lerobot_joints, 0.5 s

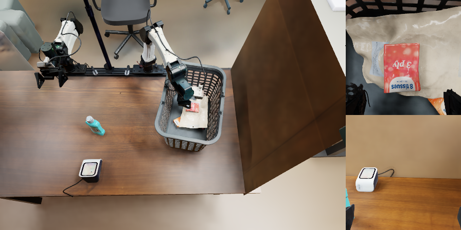R joints -4 0 1 1 -10 1, 246 -242 212, 100 9 1, 9 -100 -2, 104. L joints 30 104 87 -59 -20 -49, 310 496 164, 4 40 -92, 99 -13 -2, 76. Camera 919 392 1192, -45 1 -89, 0 100 1
{"right_j1.pos": -4.2, "right_j2.pos": 0.4, "right_j3.pos": 0.6, "right_j4.pos": 0.6, "right_j5.pos": -9.6, "right_j6.pos": 0.8, "right_grip.pos": 100, "left_j1.pos": 30.2, "left_j2.pos": 103.6, "left_j3.pos": 86.6, "left_j4.pos": -59.0, "left_j5.pos": -19.6, "left_j6.pos": -49.4, "left_grip.pos": 73}

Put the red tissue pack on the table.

{"right_j1.pos": -4.2, "right_j2.pos": 0.4, "right_j3.pos": 0.6, "right_j4.pos": 0.6, "right_j5.pos": -9.6, "right_j6.pos": 0.8, "right_grip.pos": 100, "left_j1.pos": 30.9, "left_j2.pos": 104.0, "left_j3.pos": 83.3, "left_j4.pos": -55.0, "left_j5.pos": -19.5, "left_j6.pos": -49.2, "left_grip.pos": 73}
